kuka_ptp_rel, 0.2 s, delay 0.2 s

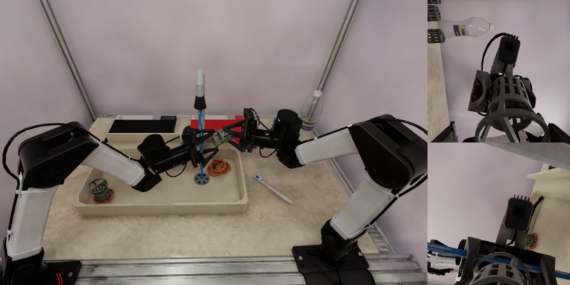R joints 22 91 38 52 -52 71, 318 -126 218, 28 96 0, 29 -8 -95, 45. L joints -52 123 62 73 19 -94, 300 -79 199, 31 -93 19, -6 18 98, 77. Camera -199 -35 638, 75 -7 -66, -7 -100 2

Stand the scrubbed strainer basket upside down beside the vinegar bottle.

R: PTP_REL {A1 -3.22, A2 -2.26, A3 1.29, A4 -9.21, A5 -1.48, A6 -7.04}
R: GRIP(0.0)
L: PTP_REL {A1 1.61, A2 -5.70, A3 -3.41, A4 -5.99, A5 1.29, A6 1.40}
L: GRIP(77.7)
